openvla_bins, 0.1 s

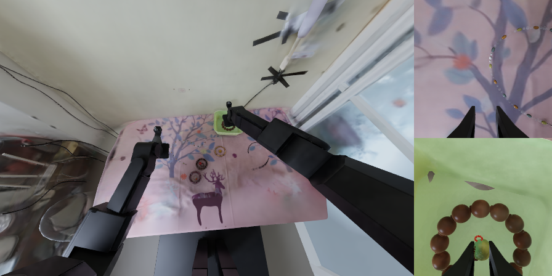R 138 -87 736, -4 23 97, 98 -16 8, 13. L -216 67 582, 0 14 99, 100 1 0, 20. Base. Camera 612, 0 -50 -87

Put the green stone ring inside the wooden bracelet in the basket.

128 128 128 128 128 128 85 128 128 128 128 128 128 54 128 128 128
